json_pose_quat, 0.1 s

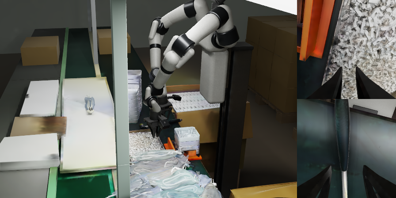R 212 -110 58, -16 -4 -99, -21 98 0, 44. L 323 142 79, 1 6 -100, 96 29 2, 19. Camera 679 1745 944, -18 -91 -38, -98 20 0
{"right": {"position": [0.212, -0.110, 0.058], "rotation": [0.083, 0.106, -0.991, 0.009], "gripper": 0.044}, "left": {"position": [0.323, 0.142, 0.079], "rotation": [0.017, -0.596, -0.803, -0.027], "gripper": 0.019}}

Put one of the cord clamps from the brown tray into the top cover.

{"right": {"gripper": 0.045}, "left": {"position": [0.326, 0.138, 0.074], "rotation": [0.013, -0.593, -0.805, -0.018], "gripper": 0.020}}
